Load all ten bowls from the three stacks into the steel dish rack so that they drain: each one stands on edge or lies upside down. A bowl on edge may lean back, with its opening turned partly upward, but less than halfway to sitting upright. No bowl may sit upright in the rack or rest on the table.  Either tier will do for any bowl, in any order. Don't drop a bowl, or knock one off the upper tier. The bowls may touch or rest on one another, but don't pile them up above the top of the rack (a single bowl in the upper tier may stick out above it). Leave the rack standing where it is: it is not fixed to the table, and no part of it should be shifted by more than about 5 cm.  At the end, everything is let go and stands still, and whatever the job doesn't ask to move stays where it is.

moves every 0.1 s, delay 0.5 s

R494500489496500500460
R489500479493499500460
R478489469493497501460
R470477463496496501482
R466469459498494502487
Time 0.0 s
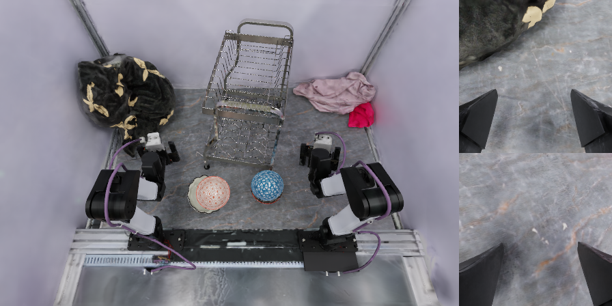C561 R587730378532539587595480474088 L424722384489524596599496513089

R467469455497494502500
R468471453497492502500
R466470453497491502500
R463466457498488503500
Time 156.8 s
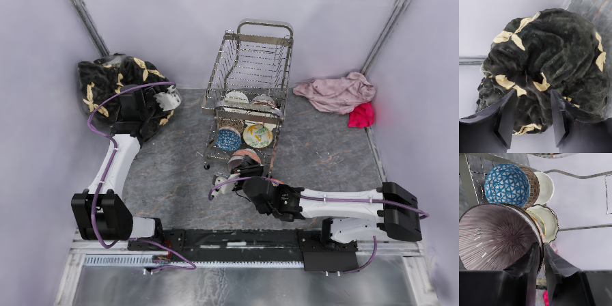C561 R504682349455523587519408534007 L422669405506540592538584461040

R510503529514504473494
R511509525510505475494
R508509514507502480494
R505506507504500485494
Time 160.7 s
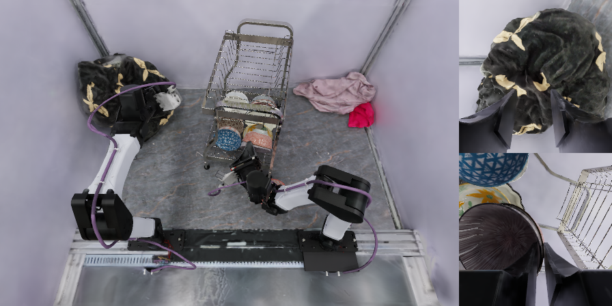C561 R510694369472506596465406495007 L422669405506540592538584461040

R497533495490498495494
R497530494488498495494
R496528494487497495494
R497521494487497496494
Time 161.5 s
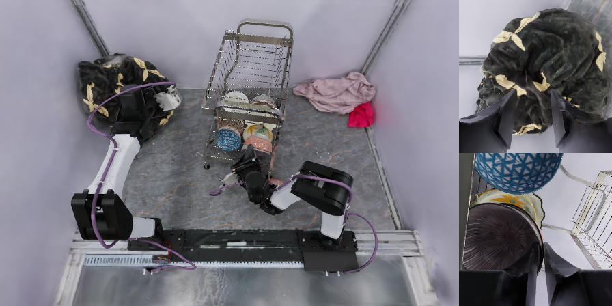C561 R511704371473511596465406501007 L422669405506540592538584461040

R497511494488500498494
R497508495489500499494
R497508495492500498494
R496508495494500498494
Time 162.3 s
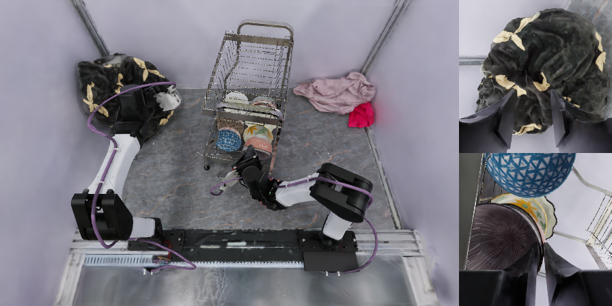C561 R512705371471524593467407514007 L422669405506540592538584461040

R496508495496500497494
R497508495497500497494
R497507495497499498494
R498507495498499498494
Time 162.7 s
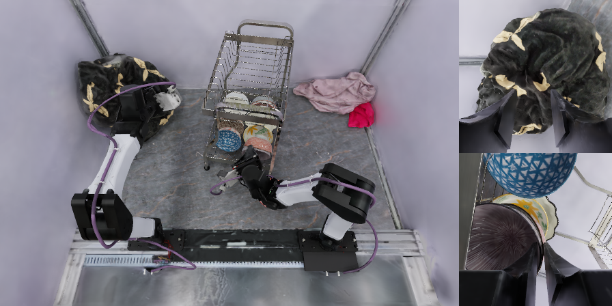C561 R512705371471526592468407516007 L422669405506540592538584461040

R498507495498499497494
R496506489498499497494
R494505484498499497494
R495504484498500497494
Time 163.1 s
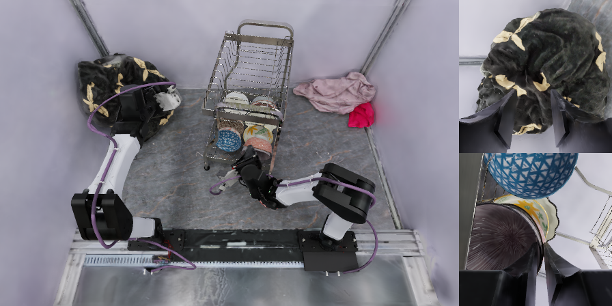C561 R511705371472527592468407517007 L422669405506540592538584461040

R497503488
R499502493
R499502496
R499502496
R499501496
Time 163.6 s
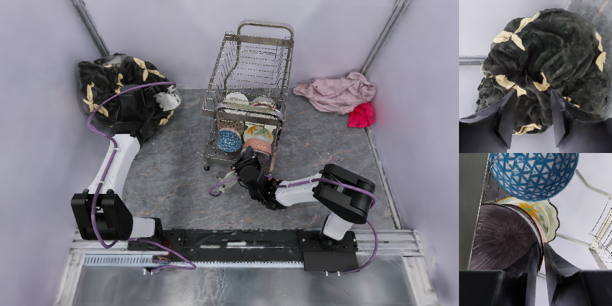C561 R510706370471528592467407518007 L422669405506540592538584461040

R499501496
R499502496
R502504499499501498533
R506507502499502498533
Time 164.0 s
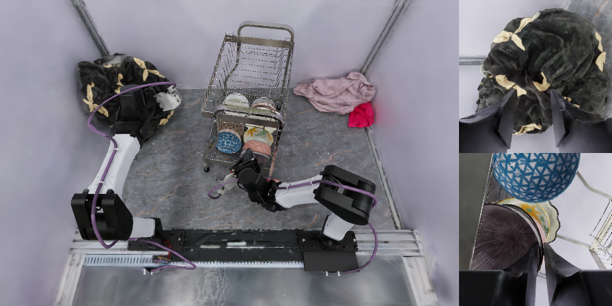C561 R510706368471528591466408518007 L422669405506540592538584461040

R506507502498502498529
R506510503498502497500
R505510495498503496500
R505509488498504496500
R504508482498504496500
R502507478497503496500
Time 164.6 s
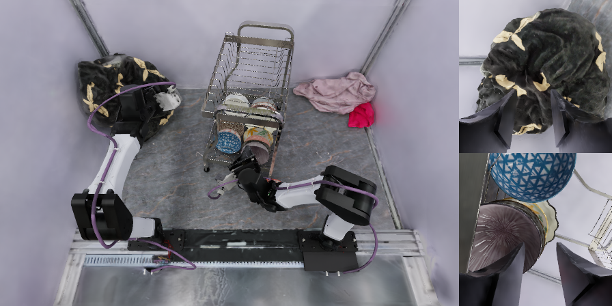C561 R510705368471528592467407518038 L422669405506540592538584461040

R505511475495505497500
R509515472493507499500
R515520466486507509500
R520523461479506518500
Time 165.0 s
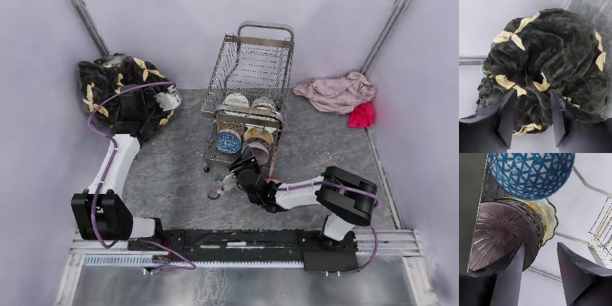C561 R509704366472527592468407518039 L422669405506540592538584461040

R530524461473508527500
R538529462468509531500
R544539464464510530500
R547549464462509528500
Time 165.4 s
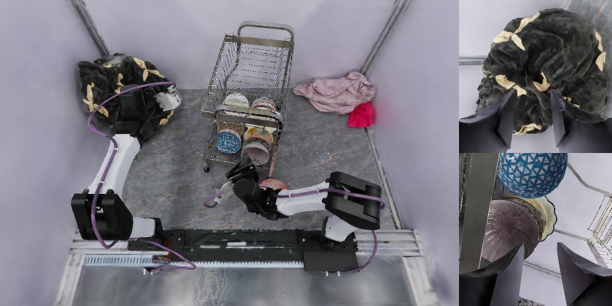C561 R508703357471529591471406520039 L422669405506540592538584461040

R546552466461510525500
R545552468461511524500
R545550471461514524500
R548550475460516523500
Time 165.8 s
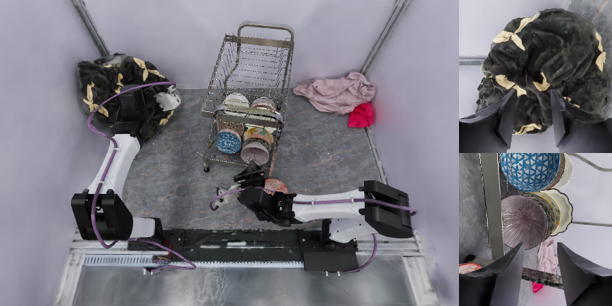C561 R512699347463534587507408539039 L422669405506540592538584461040

R548550478460519523500
R546549480459520523500
R540549482459521522500
R535548483459521520500
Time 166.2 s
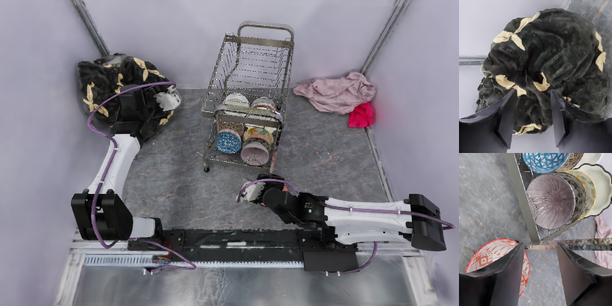C561 R523701338453542578543434561039 L422669405506540592538584461040

R527547485458521518500
R520547486457520516500
R516545491457520513500
R512540495458519512500
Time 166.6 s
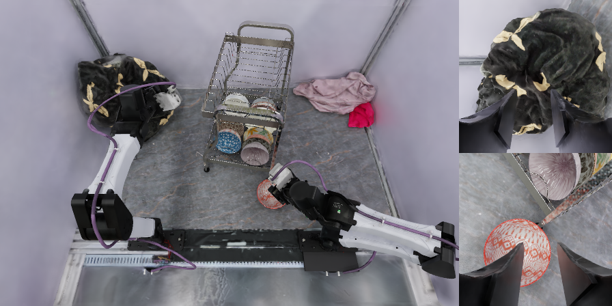C561 R535703336451546574573474564039 L422669405506540592538584461040

R509532498463516509500
R506522500471513507500
R501513497481506505500
R499511494487502503500
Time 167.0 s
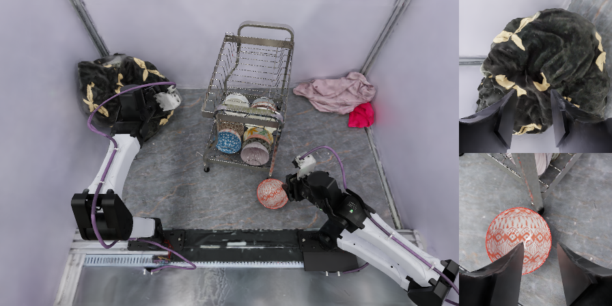C561 R545708337457555572589512544039 L422669405506540592538584461040

R499510492490500502500
R500510492491500501500
R501510493491500500500
R502511493491500499500
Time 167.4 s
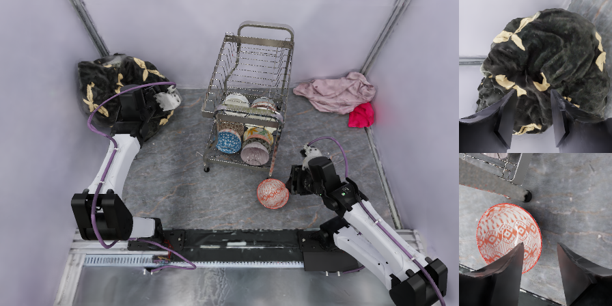C561 R550715339465572561594529520039 L422669405506540592538584461040

R502509494493500499500
R501508495495500499500
R500504496
R500501498
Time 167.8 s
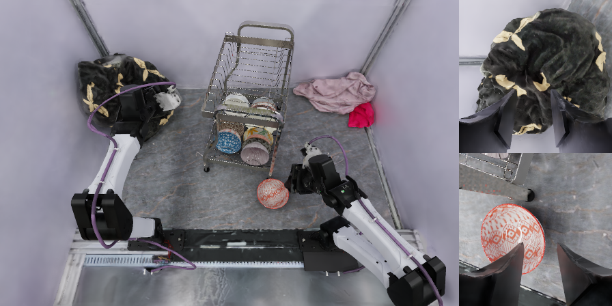C561 R549715339464572559593532518039 L422669405506540592538584461040

hold
hold
hold
hold
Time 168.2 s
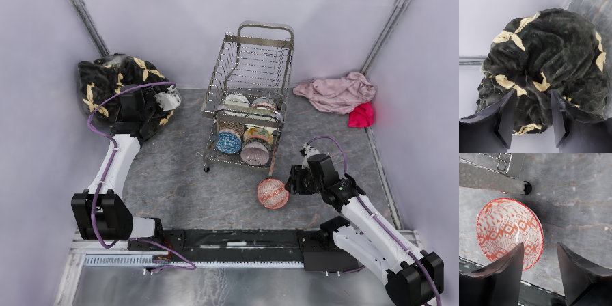C561 R549717338465576554593533515039 L422669405506540592538584461040

hold
hold
hold
R497506504501500500500
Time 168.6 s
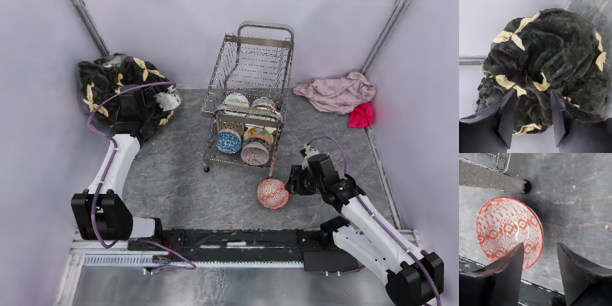C561 R549717337465577554593533515039 L422669405506540592538584461040

R494510508503501501500
R492516507503500501500
R492523505
R495526503
R496526504
R498524502501501499500
R500525499499501498500
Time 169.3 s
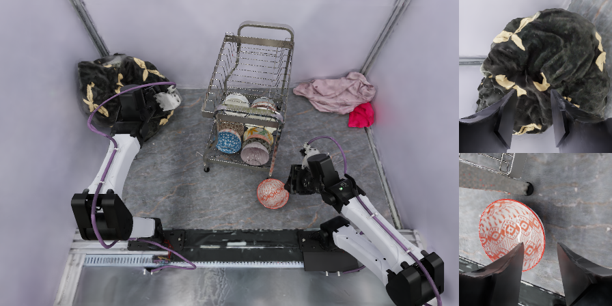C561 R548717338463575555593534516039 L422669405506540592538584461040

R501519499
R501513500
R501508501501501499461
R501507501501500499461
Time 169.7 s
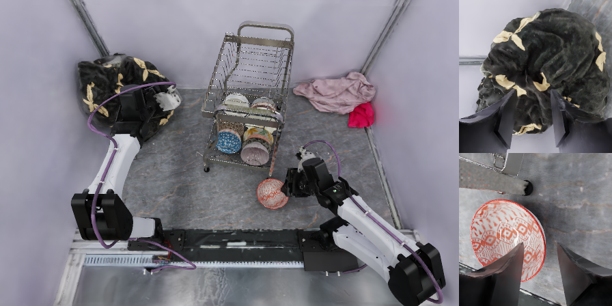C561 R547724338463576554593534516039 L422669405506540592538584461040

R502508500501500498474
R502508499
R502508499
R503507498
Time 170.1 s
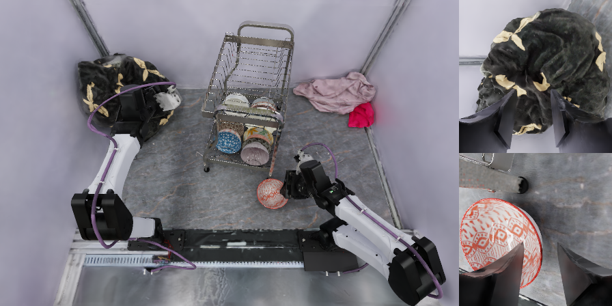C561 R546728337464577553593533515033 L422669405506540592538584461040

R503507497
R504506496498500498496
R504506496498500498496
R504506496498500498497
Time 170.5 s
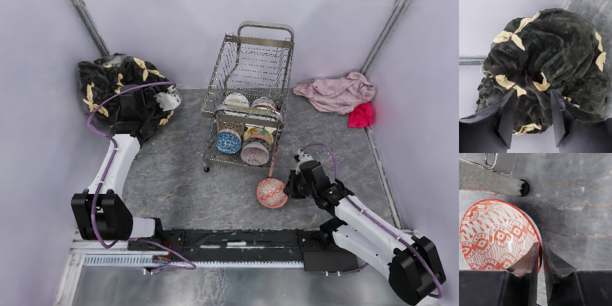C561 R546728338463575554593534516004 L422669405506540592538584461040

R508502491495500496496
R511497485492500495496
R508480490495500496496
R505464496498500498496
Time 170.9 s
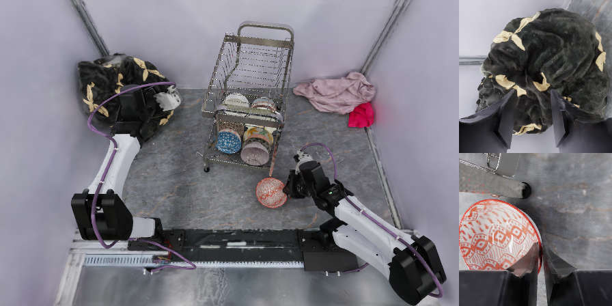C561 R546728339463574555593534516004 L422669405506540592538584461040

R501464500
R497466506503500502496
R494472507504499504496
R493475508504499504496
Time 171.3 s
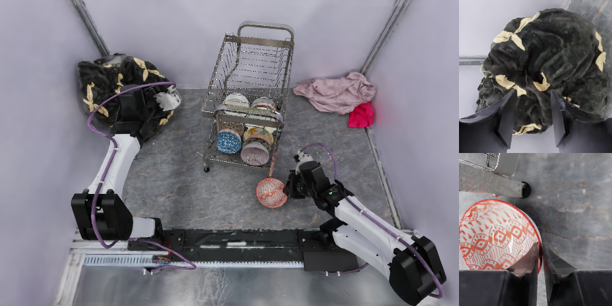C561 R546728338464575555593533516004 L422669405506540592538584461040

R492475509505499505497
R490473511506499506497
R490475511507499506497
R492481509505499505497
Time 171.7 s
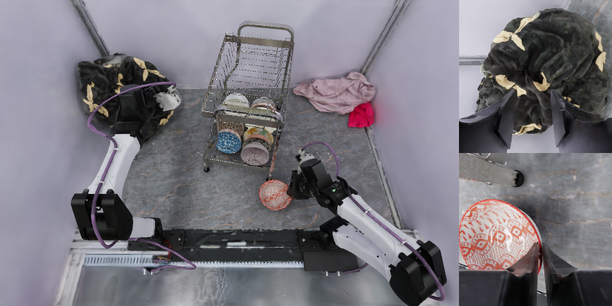C561 R549725335468580551595529513004 L422669405506540592538584461040

R495490504503499503497
R497496502
hold
hold
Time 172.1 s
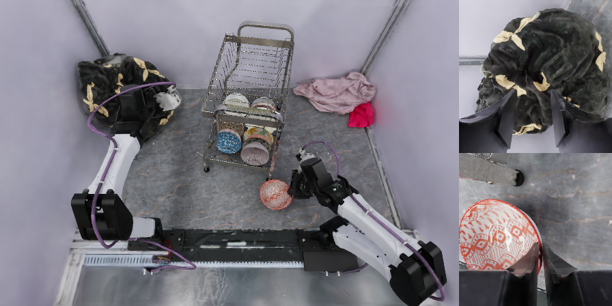C561 R549722336468580551595529513004 L422669405506540592538584461040

hold
hold
hold
hold
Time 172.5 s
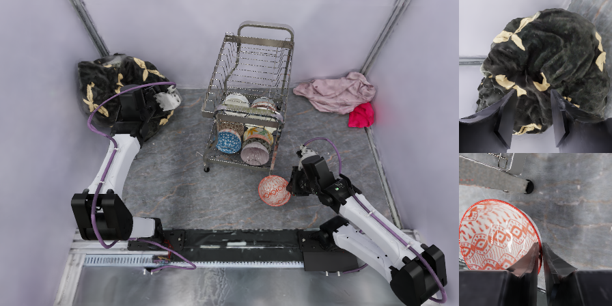C561 R547719337466577554594531515004 L422669405506540592538584461040

R500496499505501499497
R500492497509501498497
R497488494512500498497
R495488492513499498497
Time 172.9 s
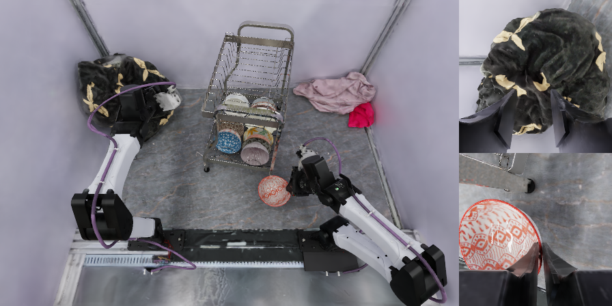C561 R547719337465577553594532516004 L422669405506540592538584461040

R497493493511501498497
R499496494510502497497
R499496496512503496497
R498494498514503496497
R494488502518504496497
R492482507521506497497
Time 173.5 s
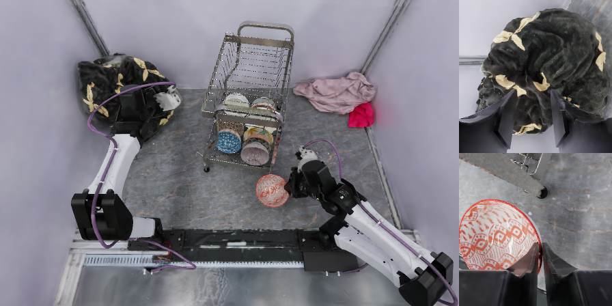C561 R544712336461568562592530525004 L422669405506540592538584461040

R486474512527507496497
R481465516531509496497
R477459520535513492497
R477454523537517490497
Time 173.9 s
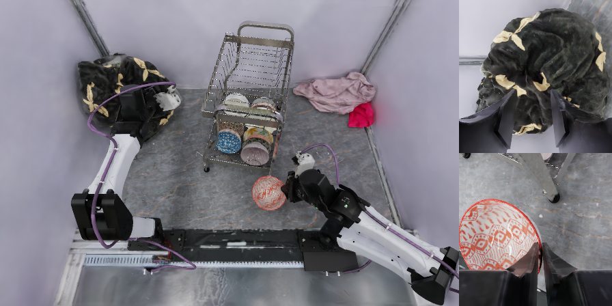C561 R540708333457560567590526534004 L422669405506540592538584461040

R480447526539523487497
R484441527540528487497
R490440524537532484497
R495443520534534482497
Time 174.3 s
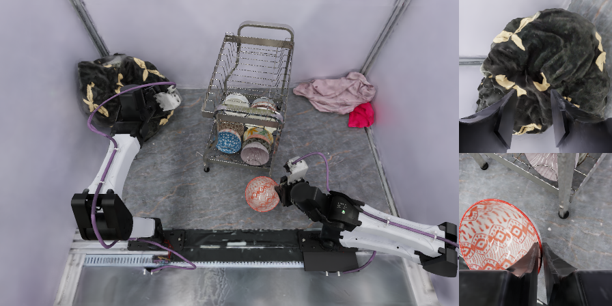C561 R534703331455549575589516543004 L422669405506540592538584461040

R499451522526534481497
R503460524519534480497
R506467533512531482497
R509472542507530484497
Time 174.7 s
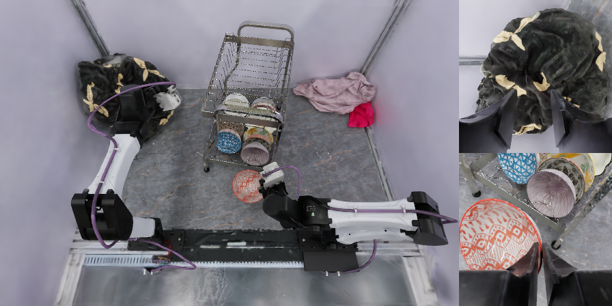C561 R521694337470527592592482535004 L422669405506540592538584461040

R510480543505522485497
R505485539503515484497
R496490529502505482497
R487490523501497482497
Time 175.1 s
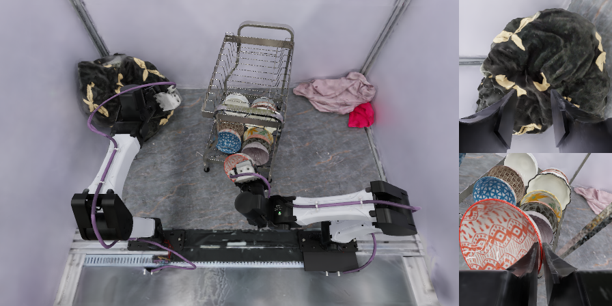C561 R513682344495507600591460507004 L422669405506540592538584461040

R482491517501491482497
R480495514501488482497
R480501511501487481497
R480506510502486480497
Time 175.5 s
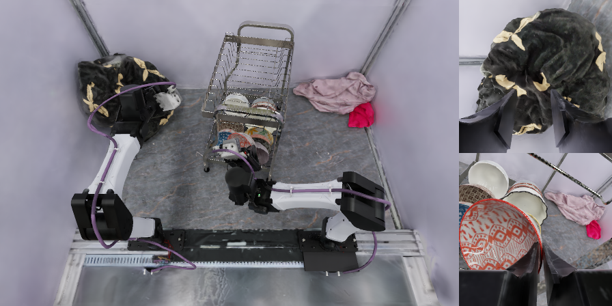C561 R512678359516502599585448487004 L422669405506540592538584461040

R481508508502486481497
R482510507502486482497
R485513505502487482497
R486516504502487481497
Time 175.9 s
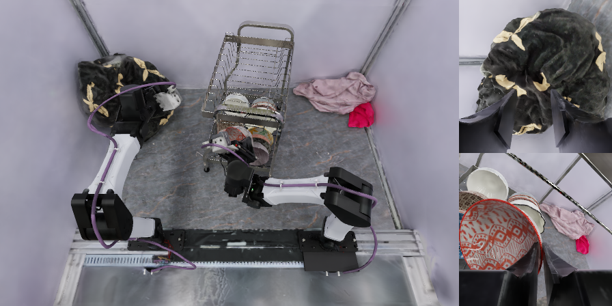C561 R508675365510498600577436492004 L422669405506540592538584461040

R488520503503487480497
R489523502503487480497
R489524501503487480497
R489522500503487481497
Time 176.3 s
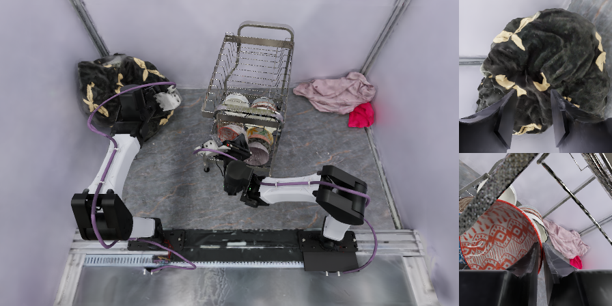C561 R502675368497496600568426499004 L422669405506540592538584461040

R490521499503487482497
R490521499504487482497
R491523498504487482497
R491524498504487482497
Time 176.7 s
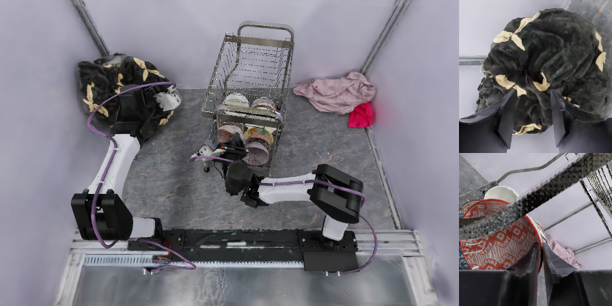C561 R498678369484494599556417504004 L422669405506540592538584461040

R493524496504487483497
R494522496504488484497
R497522496503490486497
R499523496503492487497
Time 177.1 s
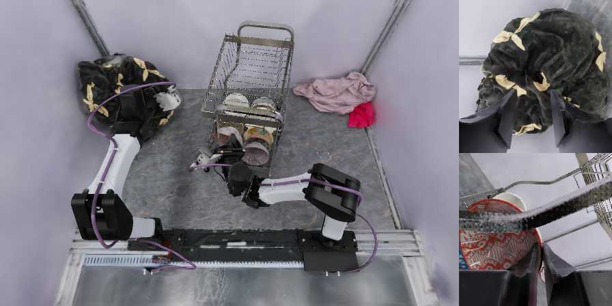C561 R494681370472494596543410507004 L422669405506540592538584461040

R501519496502495490497
R504515496501497493497
R505510496501499496497
R507508497
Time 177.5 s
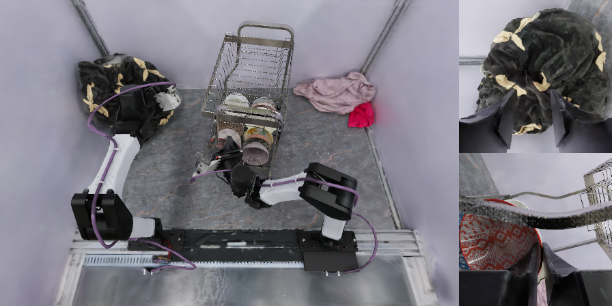C561 R491686370460496591529405508004 L422669405506540592538584461040

R508508497
R508509497
R507508498
R504504499
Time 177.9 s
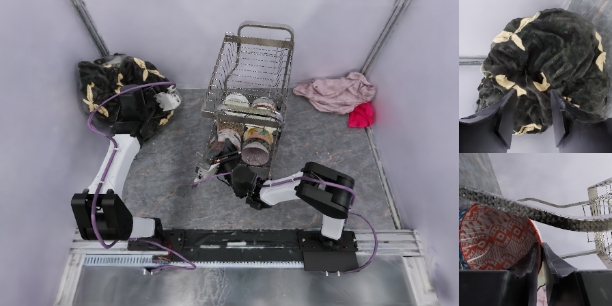C561 R489690370454498589521403508004 L422669405506540592538584461040

R502500500
hold
hold
hold
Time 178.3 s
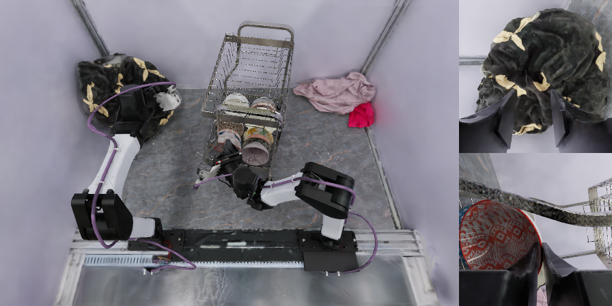C561 R490691369453498588519402508004 L422669405506540592538584461040

hold
hold
hold
hold
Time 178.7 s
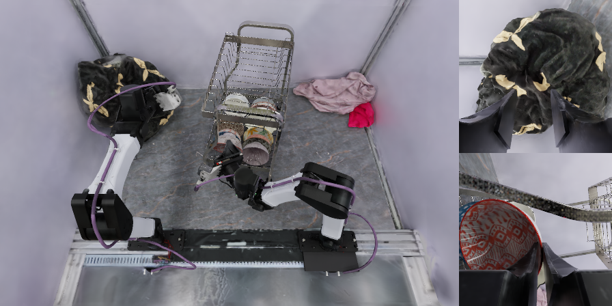C561 R490691369453498588519402507004 L422669405506540592538584461040

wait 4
R497501502505499500497
R494500504511498500497
R492507506512498499497
R492510507511497499497
R494505507509497501497
R498501508507499503497
R499500506506499504497
R499501502504500504497
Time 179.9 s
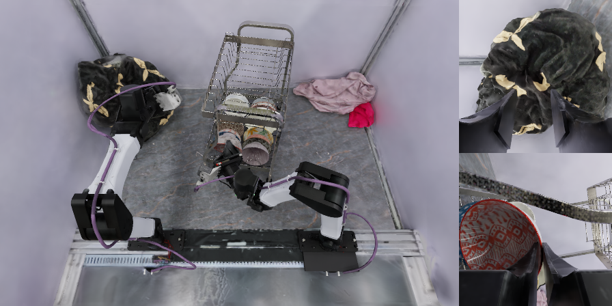C561 R490694370454495589517402504004 L422669405506540592538584461040

R497507498502500503497
R497514495499501501497
R495516494495500499497
R494517493490500498497
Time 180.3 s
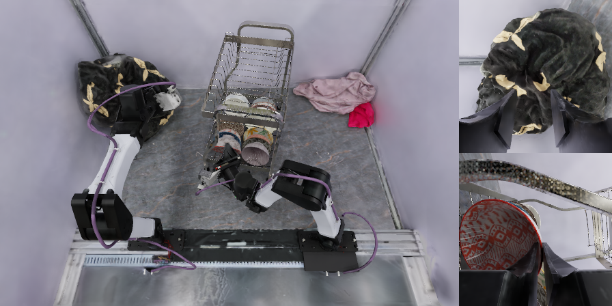C561 R489701372452492587514401499004 L422669405506540592538584461040

R495517496487499498497
R495517496484499498497
R497516497483500498497
R498515498483500498497
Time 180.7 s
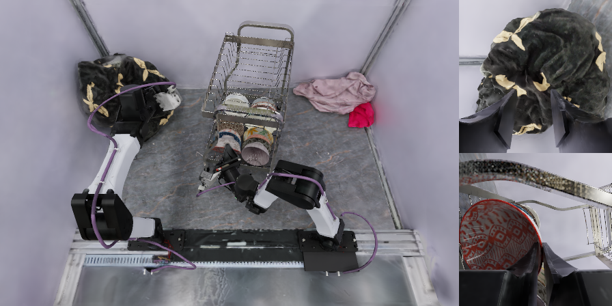C561 R489702372452488587517402496004 L422669405506540592538584461040

R500510498485501498497
R500506498487501499497
R500506498490501498497
R500506498492501497497
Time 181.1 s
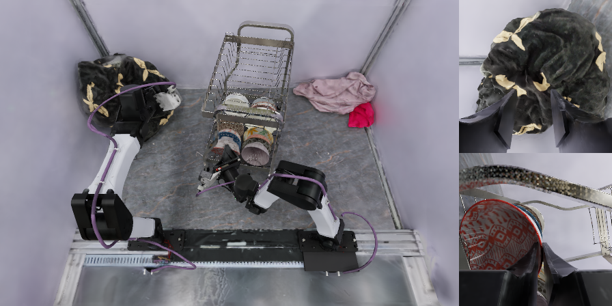C561 R488702371451492587520402502004 L422669405506540592538584461040

R500507498494502497497
R499507498495501497497
R499507498495501496497
R500507499495502496497
